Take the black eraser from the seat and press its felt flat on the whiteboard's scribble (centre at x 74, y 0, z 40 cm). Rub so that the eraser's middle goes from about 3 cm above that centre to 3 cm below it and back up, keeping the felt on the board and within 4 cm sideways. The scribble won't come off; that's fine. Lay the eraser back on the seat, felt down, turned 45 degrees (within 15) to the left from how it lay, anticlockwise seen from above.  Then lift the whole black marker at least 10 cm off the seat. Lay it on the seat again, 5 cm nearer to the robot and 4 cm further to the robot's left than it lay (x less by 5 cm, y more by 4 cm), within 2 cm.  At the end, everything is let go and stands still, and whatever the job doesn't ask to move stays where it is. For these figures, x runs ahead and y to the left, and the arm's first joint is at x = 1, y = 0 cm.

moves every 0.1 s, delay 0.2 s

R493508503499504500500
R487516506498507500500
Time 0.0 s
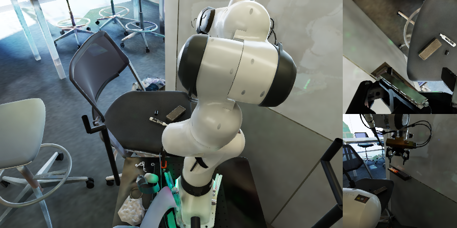C543 R552649469490599513401491492088e532562346

R478526510498512499500
R471533515498515499500
R469536516497516499500
R468537516497516500500
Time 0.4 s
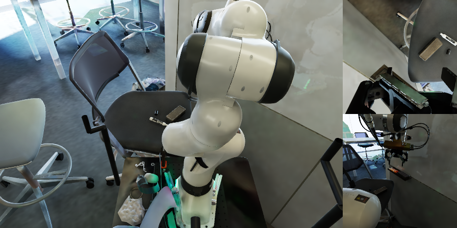C543 R549653470491599511400491499088e531561348

R468537516497517500500
R468537517497518500500
R476527513498513500500
R475527513498513500500
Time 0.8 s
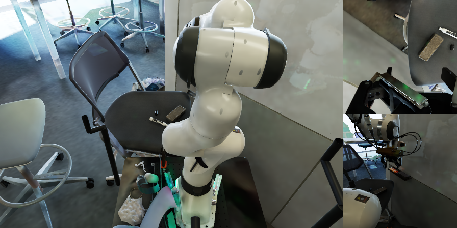C543 R540664473494599509401493514088e529560355

R474528514498515500500
R470532515498517500500
R476525512499513501500
R475528513498513501500
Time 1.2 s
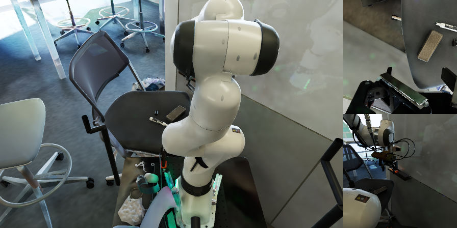C543 R533673477497600507404495527088e528559363

R474529514498515501500
R470532516498517500500
R475525515498513500500
R475528516498512500500
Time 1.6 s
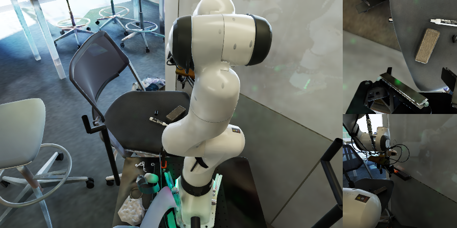C543 R527681479498600505408496540088e527559371

R477530517498513500500
R476533518498514500500
R481526515498510499500
R484526514498508499500
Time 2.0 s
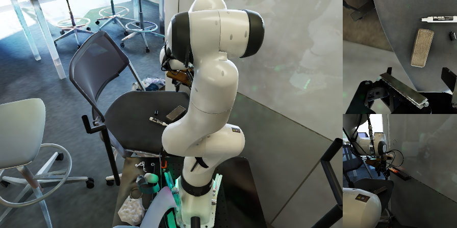C543 R519690481498600503414497551088e526560380

R488524513499507499500
R490522512499506499500
R491520511499505499500
R493515510499504498500
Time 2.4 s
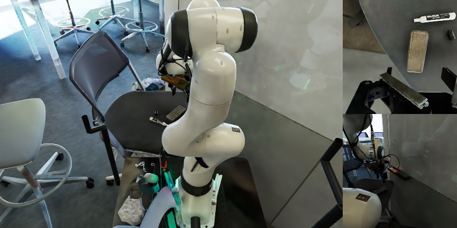C543 R515698483498600501418498558088e525561389

R494513509500504498500
R494510508500503499500
R495510508
R495509507
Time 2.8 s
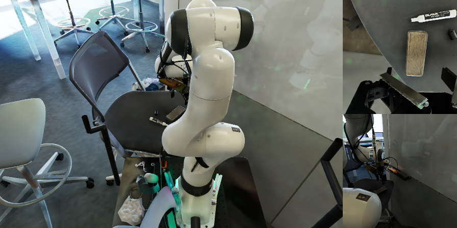C543 R513703484499600500421499561088e525563394

R495510507500502499500
R495509507
R496507506
R497504506
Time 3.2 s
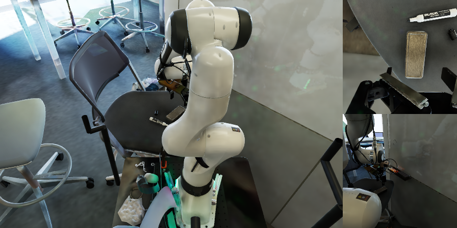C543 R512706485499600499421499562088e525564397

R498502506
R498500506
R498500505
R498500504
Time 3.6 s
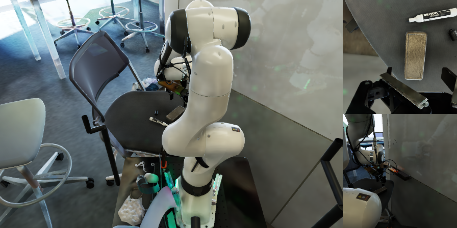C543 R512707485499600499422500562088e525565398

R498500503
R499501501
hold
hold
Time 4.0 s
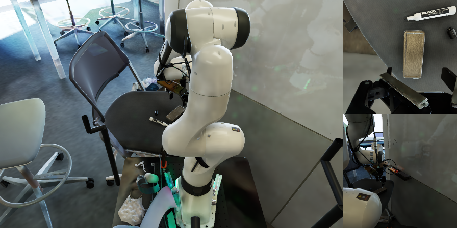C543 R511707487500600500422500563088e525565399

hold
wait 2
R500509500
R499518500
R498532499
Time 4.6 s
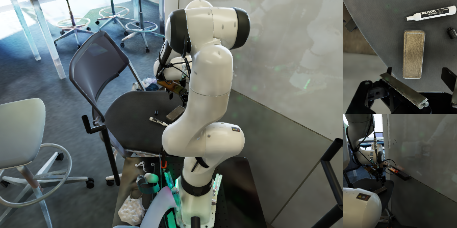C543 R511707487500600500422500563088e525565400

R497539498
R497539497
R498535498
R499529499
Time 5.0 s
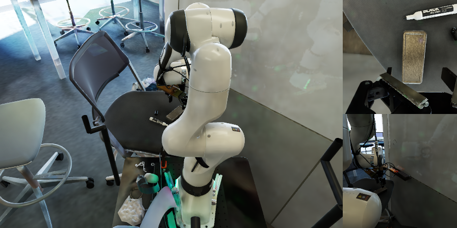C543 R510715487500600500422500563088e525567404

R500522500
R501517501
R502513502
R503511502
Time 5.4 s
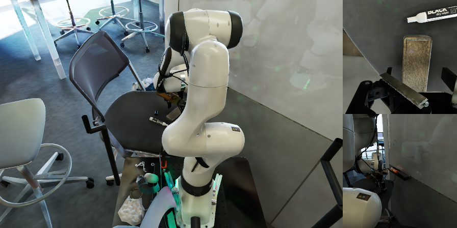C543 R509724486499600499422500562088e524571411

R503510502
R503510502500499499500
R502510501
R502509501
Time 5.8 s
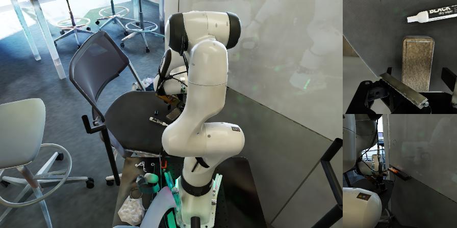C543 R509727486499600499422500562088e524573414

R503506501
R504503501
R504501501
R504500501
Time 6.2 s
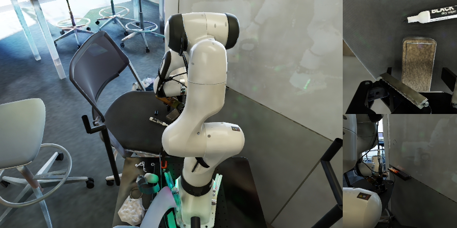C543 R508729486499600499421500562088e524574416

R504500501501500499460
R503500500501500499460
R502500500500500500460
R501500499500500500460
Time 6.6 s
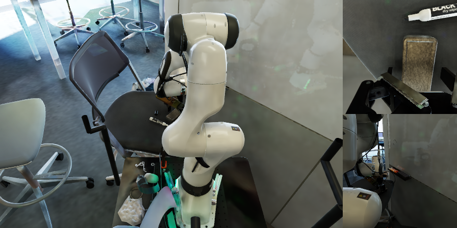C543 R509729486500600500421500562081e523574416

R500500498500501500460
R500500498500500500460
R500500498500500500460
R500500498500500500460
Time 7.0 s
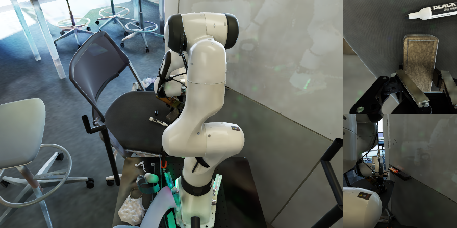C543 R509729487500600500421500562051e523574416

R500500498500500500460
hold
hold
hold
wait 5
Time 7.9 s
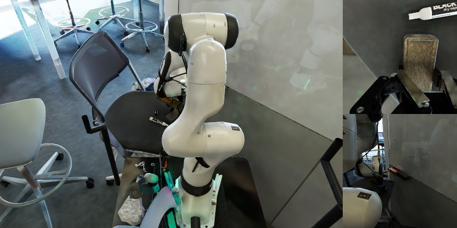C543 R509730486500600500421500562051e523574415

R500488499
R500477499
R500455502501498498490
R500435505502496496490
R501427511505490491490
R503427515507486486490
R504435518508484483490
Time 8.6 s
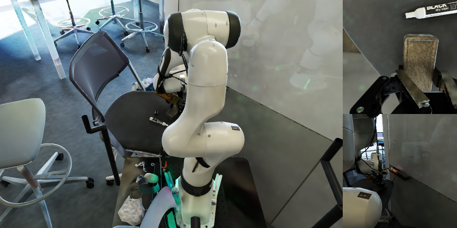C543 R509721488502600502420500560051e523571410

R504444519509483482490
R505449522509483482490
R506450525509483482490
R507449528509484481490
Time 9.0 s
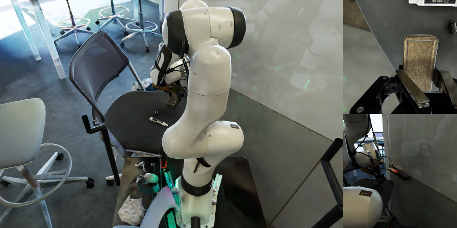C543 R508703494516598514411508545051e522565398

R507448530509484480490
R507447531509484479490
R506446531508484479490
R506446531507485478490
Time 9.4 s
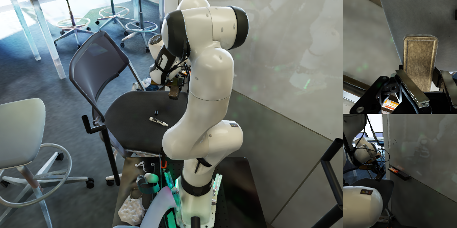C543 R509690501529592528407520530051e522563393

R506445531507486477490
R505445532506487475490
R504446532505487475490
R502446532505487474490
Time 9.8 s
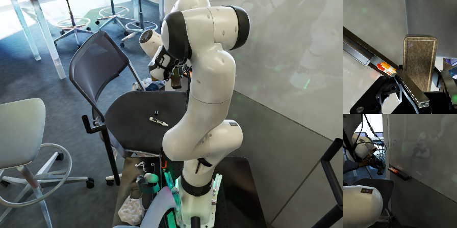C543 R510677508541582541409538517051e522562389

R502446532504487474490
R503446532503487474490
R503446532503487473490
R503446532502488472490
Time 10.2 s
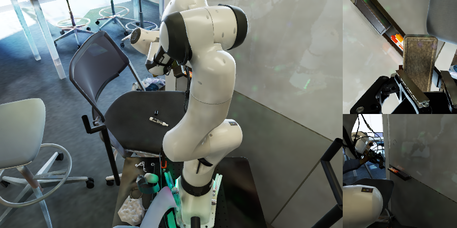C543 R510664516553567552419557508051e521562388

R502447532502490472490
R501448533501491471490
R500449534500493471490
R499450535499494471490
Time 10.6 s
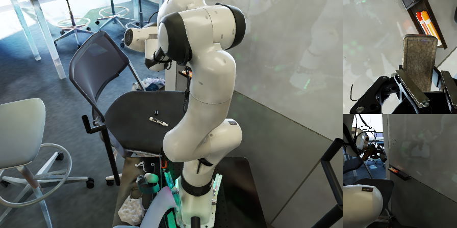C543 R511649523561550562435576503051e520562388

R499451535499495471490
R499451535499496470490
R499451535499496470490
R501451535499497470490
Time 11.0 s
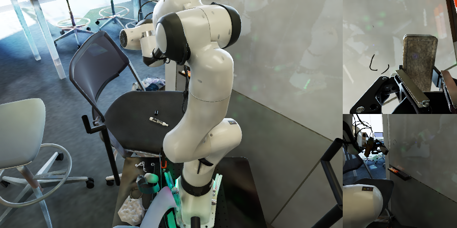C543 R512635530567531567458591500051e518563391

R504451536499497471490
R517460533499498476490
R529469531499499481490
R536478527499501486490
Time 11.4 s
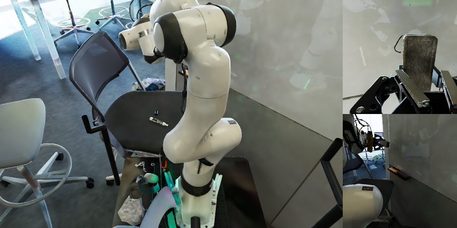C543 R512622538569510572485599500051e516564395

R540485524499501491490
R537490522498501495490
R527494519498500497490
R523494515498500498490
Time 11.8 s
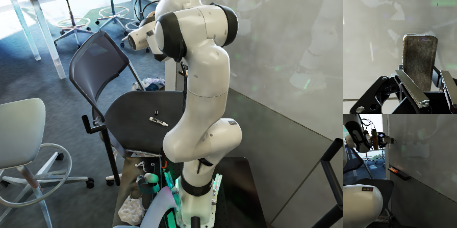C543 R522616544570500572498600502051e517565397

R519495512
R514495510
R514495508
R513494507
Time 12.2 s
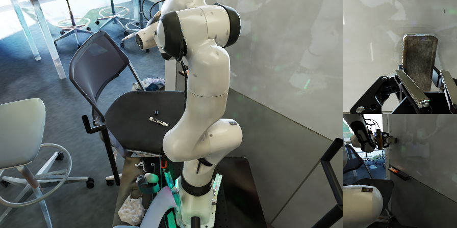C543 R529616546570500571499600501051e519565397

R513494505
R511494505
R511494504
R511494503
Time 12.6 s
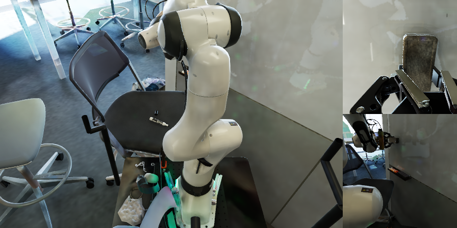C543 R532616547570500571499600501051e519565397

R513494502
R516494501
R516494501
R516494501
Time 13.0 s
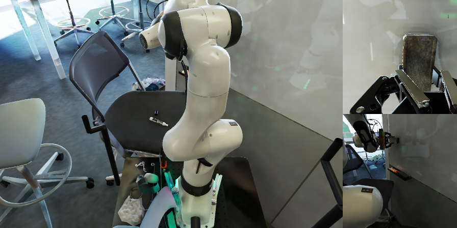C543 R533616547570500572499600500051e520565397

R516494501
R516494501
R516494501
R515494501
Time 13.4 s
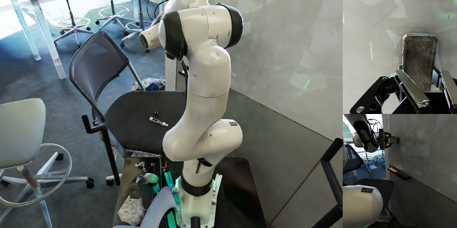C543 R533616547569500572500600500051e520564397

R515494501
R515494501
R515494501
R515494501
R515494501
R515494501
R515494501
R515494501
R511498497
R507501494
R507507494
R506512495
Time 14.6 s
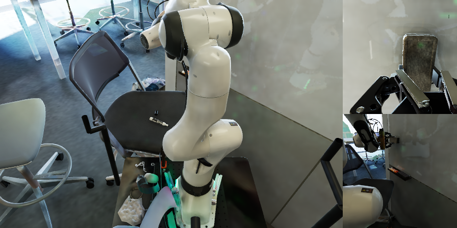C543 R533616547569501573499600500051e520564396

R504515497
R502516499
R500517502
R498518503
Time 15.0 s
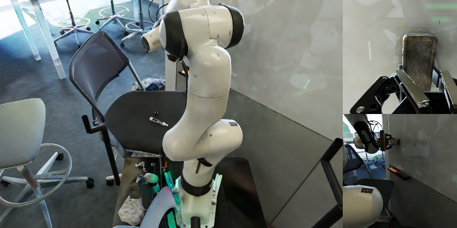C543 R535620545569502572498600499051e520564396

R498518504
R497518505
R497518505
R497519505
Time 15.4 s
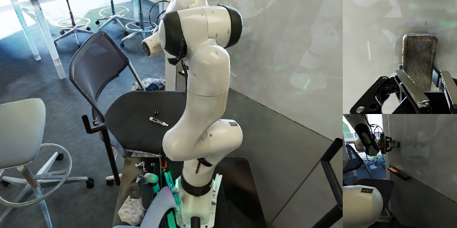C543 R535626545569502573498600499051e520565398

R495518507
R492516509
R490507512
R487497515
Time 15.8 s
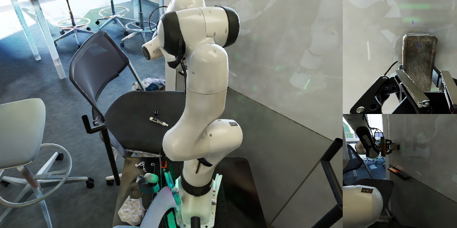C543 R535632545569502572498600499051e519566401

R487486515
R489479514
R491477512
R492476510500502497490
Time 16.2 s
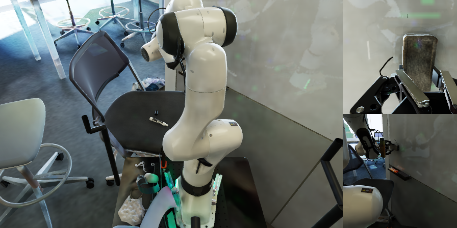C543 R533633547569502573498600500051e518567403

R494475509499502498490
R495473508499502498490
R496472507498502498490
R496472506498503499490
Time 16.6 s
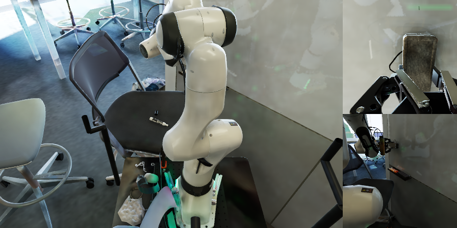C543 R531628549568500573499600501051e518567403

R496473506498503499490
R496473506498503500490
R496477506498502500490
R497480506497502500490
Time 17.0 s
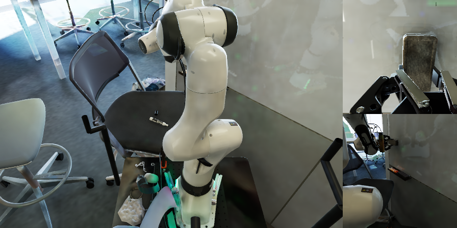C543 R530621550568499573500600502051e518567402

R498485506497502500490
R500488506497502500490
R500491506497502500490
R500493505497502500490
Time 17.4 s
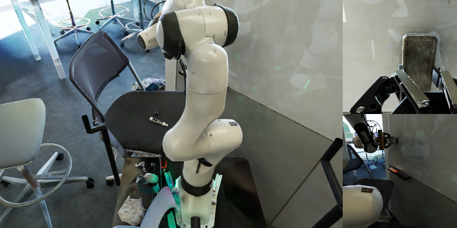C543 R530617551569498573500600502051e518566401

R500493505497502500490
R500493505498502500490
R500493505
R500494505
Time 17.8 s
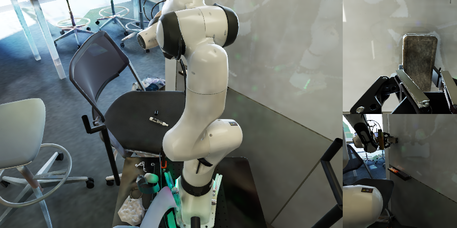C543 R530617551569498573500600502051e518566401

R501495505
R501496505
R501496505
R501498504
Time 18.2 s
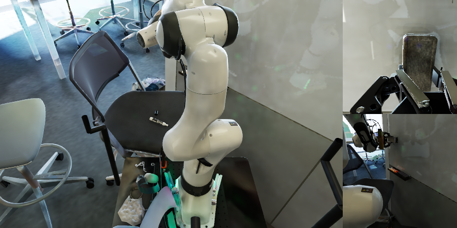C543 R529616551569499572500600501051e518566401

R502500504
R502501503
R502502503
R502502503
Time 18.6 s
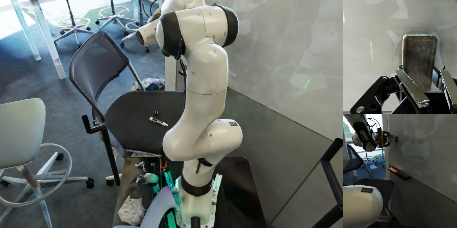C543 R529614551570500572500600500051e518566401

R502502503
R502502503
R502502503
R502502503
R502502503
R495502495
R487503487499500501490
R481512477498501505490
R476521467496501509490
R477523463496501509490
R482531459494501512490
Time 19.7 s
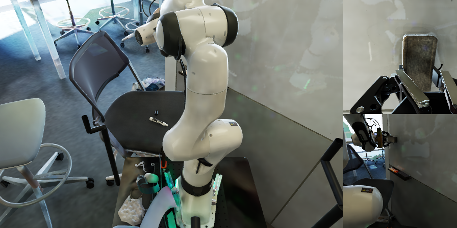C543 R527616550570503571497600499051e518566400

R487537457493501515490
R491535460494501514490
R492537460494501516490
R492541460494501518490
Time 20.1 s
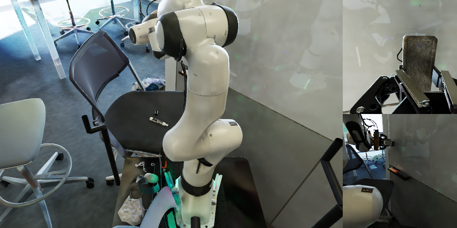C543 R522624544570516569484598493051e518565398

R493537463495501516490
R494539461494501517490
R495543460494502518490
R496539462495502516490
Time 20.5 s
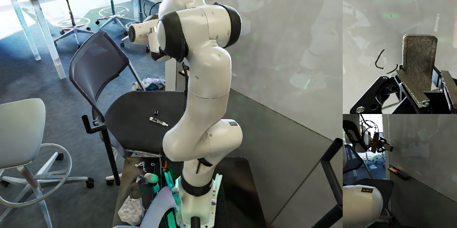C543 R520634538568532566469594486051e519564395

R497540461494503517490
R497543459493504518490
R497538461494504516490
R497540460493505516490
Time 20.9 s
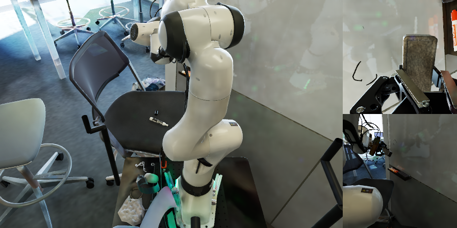C543 R519645532562548562453586481051e520563392

R496543458492505517490
R497539461493504515490
R497540460492505515490
R497542458491505516490
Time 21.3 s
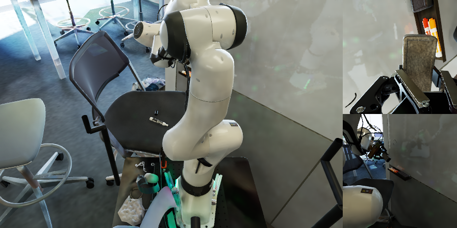C543 R517656526556562556438575478051e521562391

R497537460491505514490
R498539458490505514490
R497542457490505515490
R497538459491505513490
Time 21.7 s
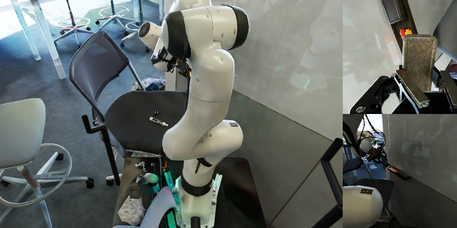C543 R516666520547574548426563476051e522562391

R497541458490505513490
R496544456489506514490
R496541459489505513490
R496544459488506513490
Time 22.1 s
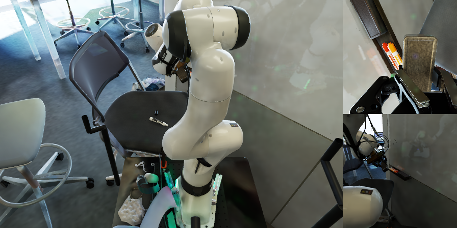C543 R515676513538584539416549476051e523562392

R495547458487507514490
R495543461489506512490
R495545460488506512490
R494547458487507513490
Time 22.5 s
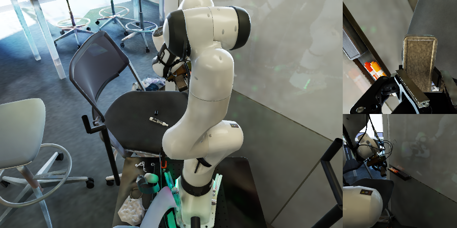C543 R514686507527592528409533477051e523563393

R495542460488506511490
R495544460487506511490
R494547459487507512490
R493545460487506511490
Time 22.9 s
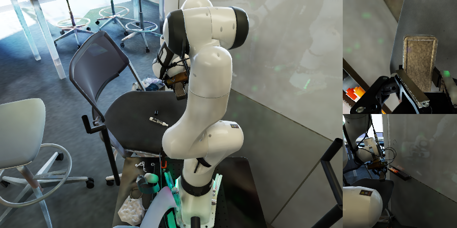C543 R513696501516597517404519481051e523564397

R493549463489505509490
R493551465490504508490
R492550467491503507490
R493539470493502504490
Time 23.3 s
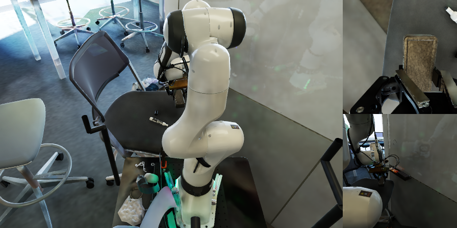C543 R512707496505600507401506486051e523567403

R494534474494501502490
R493529476495501501490
R493527477496501501490
R493525478496501501490
